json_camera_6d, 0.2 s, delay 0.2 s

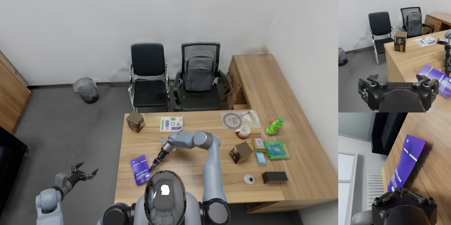R -137 415 1314, -60 80 -1, 20 16 97, 6. L -471 321 1127, 28 -27 92, 93 30 -20, 103. Camera 1349, -1 -57 -82
{"right": {"position": [-0.137, 0.415, 1.314], "rotation": [-0.770, -0.582, 0.260, 0.201, 0.165, 0.966], "gripper": 0.006}, "left": {"position": [-0.471, 0.321, 1.127], "rotation": [0.218, -0.916, -0.337, 0.934, 0.295, -0.199], "gripper": 0.103}}

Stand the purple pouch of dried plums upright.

{"right": {"position": [-0.138, 0.372, 1.266], "rotation": [-0.694, -0.651, 0.307, 0.246, 0.186, 0.951], "gripper": 0.000}, "left": {"position": [-0.471, 0.321, 1.127], "rotation": [0.218, -0.916, -0.337, 0.934, 0.295, -0.199], "gripper": 0.103}}
